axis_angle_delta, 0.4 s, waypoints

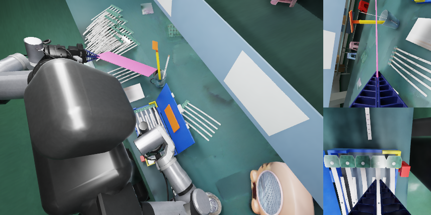R 170 -41 86, -1 -6 -100, -100 7 1, 9. L 120 539 272, 89 -12 -45, -46 -34 -82, 3. Camera 142 -192 969, 19 37 -91, 89 -46 0

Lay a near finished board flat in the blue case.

right position: 0.3 1.1 -0.8; rotation: -0.97 -0.16 0.19 0.7; gripper: 0.0
left position: 0.0 0.0 0.0; rotation: 0.32 -0.81 0.49 0.1; gripper: 0.0
